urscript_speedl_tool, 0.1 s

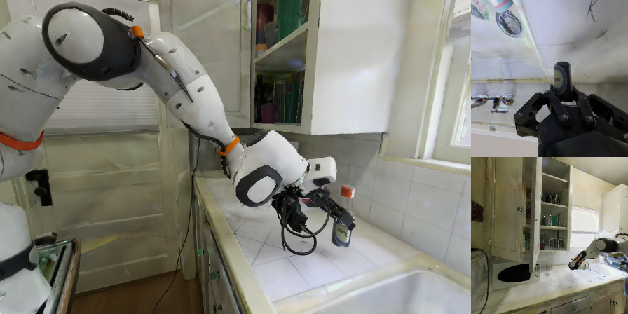R 296 275 479, 72 68 12, -17 0 99, 47. Camera 390, 0 20 98, 100 0 0

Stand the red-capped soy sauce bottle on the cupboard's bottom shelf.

speedl(in_tool([0.039, 0.091, -0.098, -0.02, 0.16, -0.04]), a=5)
rq_move(235)
